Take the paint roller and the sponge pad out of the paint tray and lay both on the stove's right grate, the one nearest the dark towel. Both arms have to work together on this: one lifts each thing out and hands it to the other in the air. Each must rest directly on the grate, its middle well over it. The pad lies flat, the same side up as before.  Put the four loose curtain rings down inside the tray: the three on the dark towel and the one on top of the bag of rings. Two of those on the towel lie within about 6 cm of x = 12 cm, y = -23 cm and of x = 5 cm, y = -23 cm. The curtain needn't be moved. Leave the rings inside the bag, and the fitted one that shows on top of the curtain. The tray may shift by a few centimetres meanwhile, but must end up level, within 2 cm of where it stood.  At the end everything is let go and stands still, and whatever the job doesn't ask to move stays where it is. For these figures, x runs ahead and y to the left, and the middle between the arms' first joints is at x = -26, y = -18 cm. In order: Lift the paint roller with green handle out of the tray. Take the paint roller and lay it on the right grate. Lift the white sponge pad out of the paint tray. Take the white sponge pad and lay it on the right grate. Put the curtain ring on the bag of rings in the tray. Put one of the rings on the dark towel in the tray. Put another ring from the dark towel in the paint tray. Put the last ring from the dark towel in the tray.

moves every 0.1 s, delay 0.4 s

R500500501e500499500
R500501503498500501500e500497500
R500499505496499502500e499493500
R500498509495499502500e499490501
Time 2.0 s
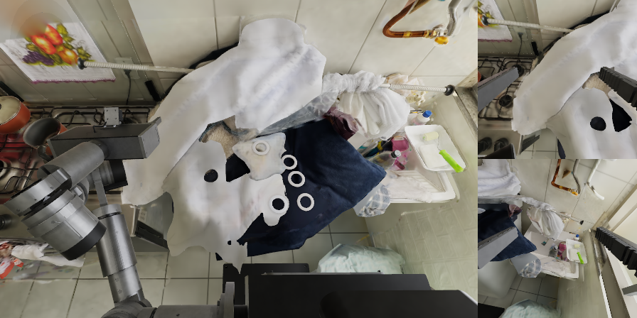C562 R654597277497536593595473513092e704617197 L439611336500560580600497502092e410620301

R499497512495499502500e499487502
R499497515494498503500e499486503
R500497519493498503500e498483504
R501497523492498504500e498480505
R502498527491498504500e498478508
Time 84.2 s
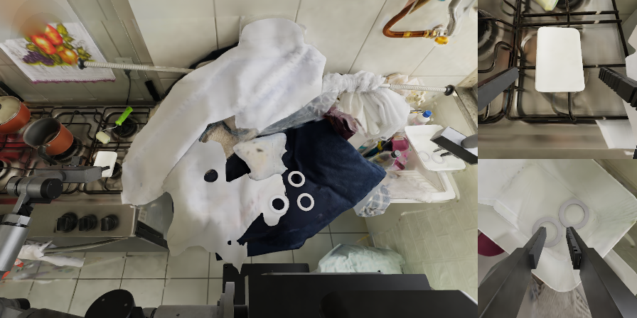C562 R713713369528591530571501430024e688608283 L359700348498582557600503499092e367639233

R376449519497487509500e470464515
R345427502493481509500e457449514
R409453496496487504500e472467507
R416450478495486500500e469463500
R390431445489481495500e451446495
R401430432490480490500e446443487
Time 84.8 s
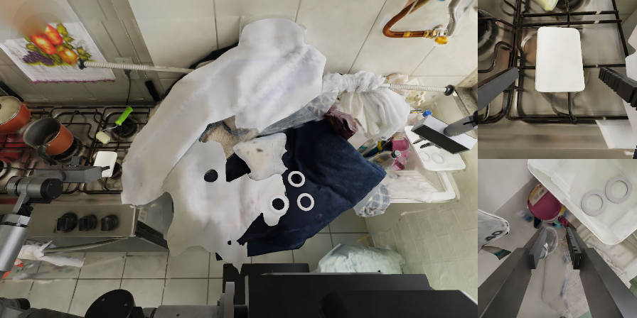C562 R676698372515595527580505441024e679598287 L359700348498582557600503499092e367639233

R444450435492485487500e456455482
R473471459496491490500e473473486
R492489485499497496500e489491495
R499498498
hold
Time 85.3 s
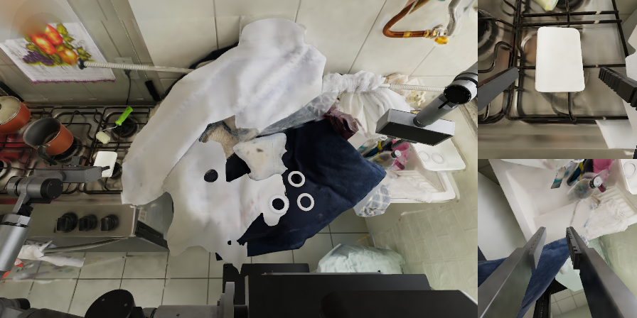C562 R625666348515598516594490468024e658574285 L359700348498582557600503499092e367639233

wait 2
R480501502501496500500e490500504
R431503502504486502500e468503512
R379508492506476506500e446507518
R354513471504471509500e434511517
R365515455502473509500e437514512
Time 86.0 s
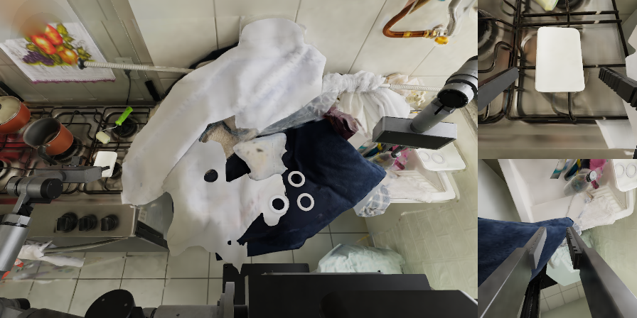C562 R620661341521597515595484474024e649569283 L359700348498582557600503499092e367639233

R412511461500482506500e458511506
R466504482500493502500e483505502
R495501497
hold
hold
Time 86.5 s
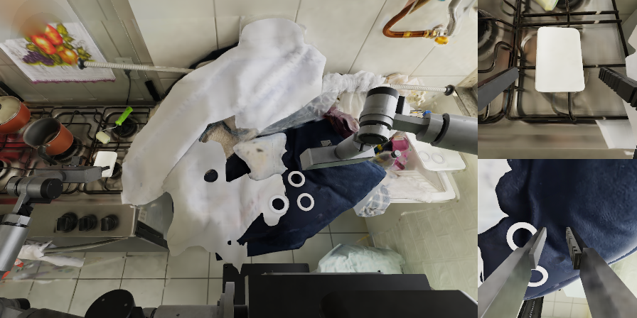C562 R558666329499597526599497515024e625572289 L359700348498582557600503499092e367639233

hold
R500504501e499502501
R500513502502500499500e496503502
R500515501e495503502
R499507500e498502501
hold
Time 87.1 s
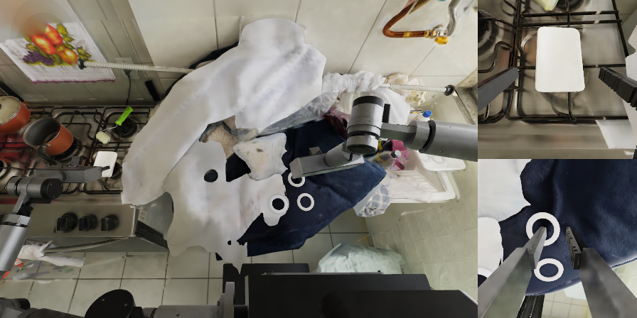C562 R553667326497596526598498518024e621574290 L359700348498582557600503499092e367639233

hold
hold
hold
R500504500
R500508501
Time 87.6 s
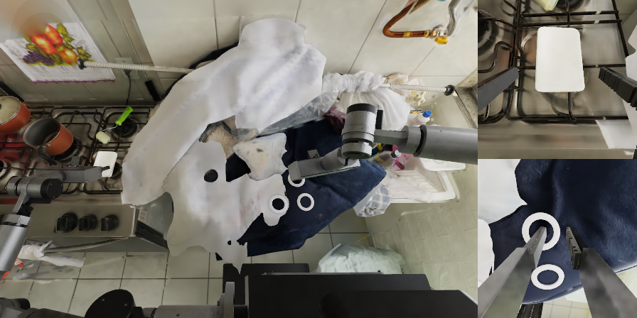C562 R553671327498596528598497518024e620575291 L359700348498582557600503499092e367639233

R500509501
R500509500
R501509500
R501509501
R500507501
R500504500
R500503500
